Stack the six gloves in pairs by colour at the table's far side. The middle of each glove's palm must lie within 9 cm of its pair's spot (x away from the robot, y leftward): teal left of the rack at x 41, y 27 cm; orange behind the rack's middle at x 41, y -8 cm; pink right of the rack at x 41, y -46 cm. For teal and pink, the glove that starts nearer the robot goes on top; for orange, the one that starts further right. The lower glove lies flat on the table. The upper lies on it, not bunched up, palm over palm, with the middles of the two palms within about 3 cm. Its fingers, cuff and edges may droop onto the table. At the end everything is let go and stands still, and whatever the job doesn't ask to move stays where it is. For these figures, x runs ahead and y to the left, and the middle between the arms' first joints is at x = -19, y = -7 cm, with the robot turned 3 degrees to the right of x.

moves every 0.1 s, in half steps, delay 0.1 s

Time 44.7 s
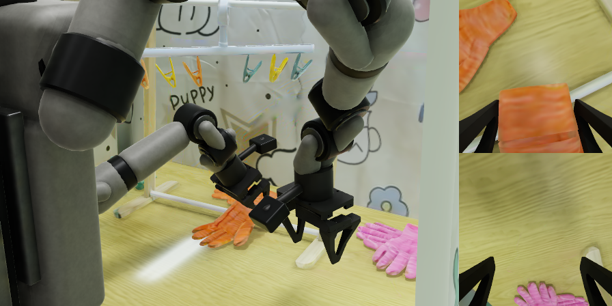C519 R533606446508599506440500580079e525500376 L515621523548580536559501419068e428589462

L553470597503460479500
L544472598507460474500
L535472599510460472500
L522480597515464476500e551460505
L513488594519468478500e539464516
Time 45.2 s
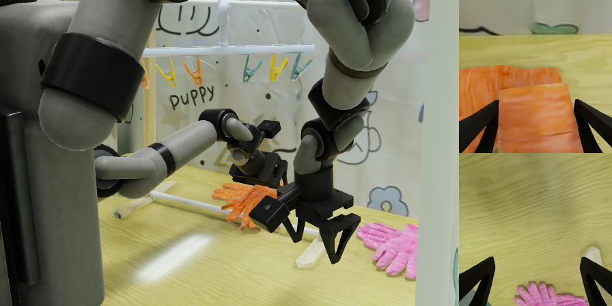C519 R533606446508599506440500580079e525500376 L524620547546570554582490443068e446580462

L508496576519478485500
L501504561518484491500
L501502547515490493500
L499498539511492495500
L501488531511496498500
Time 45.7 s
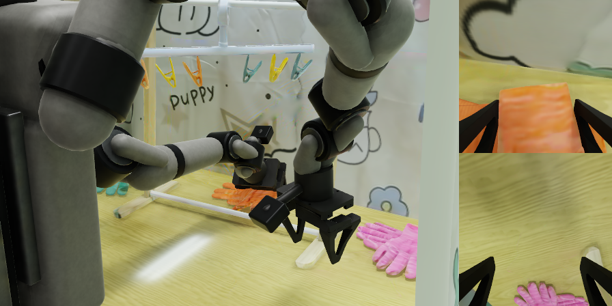C519 R533606446508599506440500580079e525500376 L525626561543560568589488455068e450575467

L499486524509496499500
L499484517506496498519
L497484514504496500519
L499484513504498500512e494500509
L499484513e494500509
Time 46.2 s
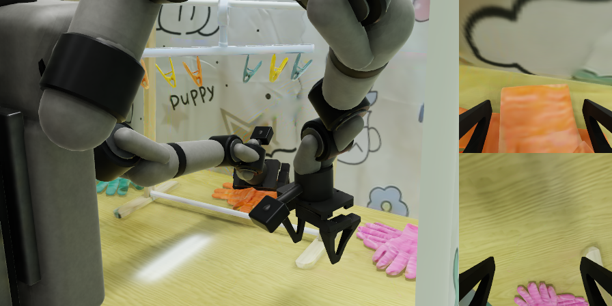C519 R533606446508599506440500580079e525500376 L525626563542558570589488456084e451573470

L497484514
L498484511
L501486509
L500490507
L500492504
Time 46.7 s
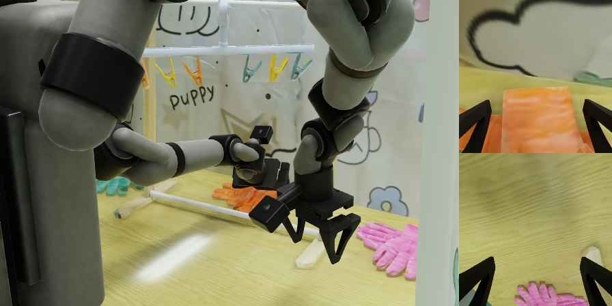C519 R533606446508599506440500580079e525500376 L525626564542557570589489456085e450573470

hold
hold
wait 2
L497490499
L496484498
L486474490499504503500
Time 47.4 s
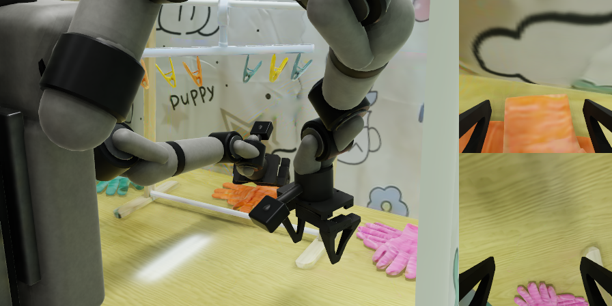C519 R533606446508599506440500580079e525500376 L525622565542556572589489456085e449574470

L475472480497508507500
L449478473497518514496
L430490464497528521500
L401504454502528532500
L388512444507526541500
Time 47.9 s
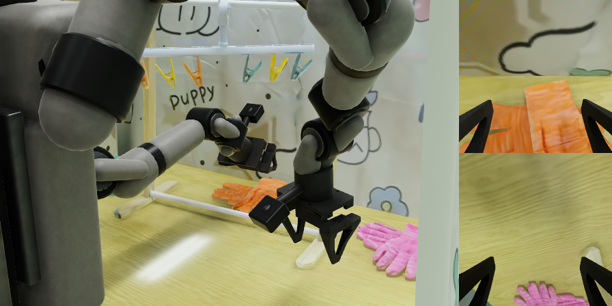C519 R533606446508599506440500580079e525500376 L515612559546560566583498444081e439583464

L385514431508518542500
L386510426511510543500
L392508420511504536500
L390508421509498530500e415526445
L397512428508494523500e428520437
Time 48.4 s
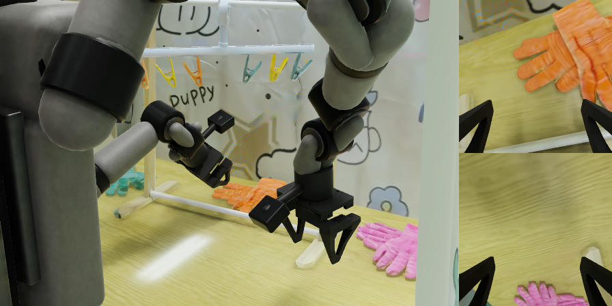C519 R533606446508599506440500580079e525500376 L488611541533566568572530437081e415594459

L417516430505496518500
L437514446504496514500
L449508461505494511500
L471506481502496506500e489502469
L487506494e503500482
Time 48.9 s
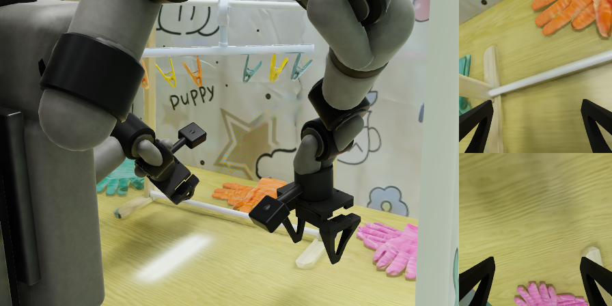C519 R533606446508599506440500580079e525500376 L472612528522565573570542442081e401597448

L498506497
hold
hold
hold
hold
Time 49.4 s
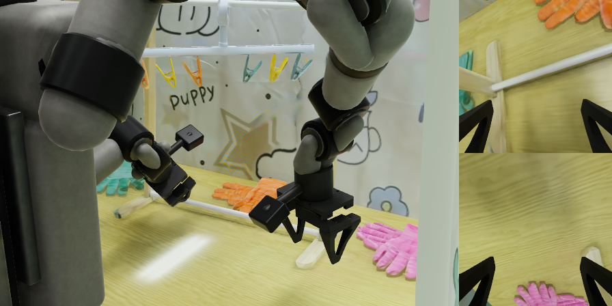C519 R533606446508599506440500580079e525500376 L470613528521565573569543442081e401597446

hold
hold
hold
hold
hold
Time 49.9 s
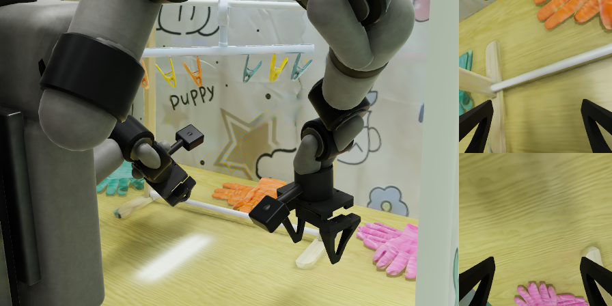C519 R533606446508599506440500580079e525500376 L470613528521565573569542442081e401597446

hold
hold
hold
hold
hold
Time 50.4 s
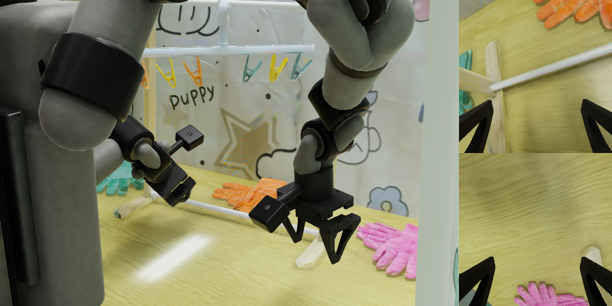C519 R533606446508599506440500580079e525500376 L470613528521565573569542442081e401597446

done
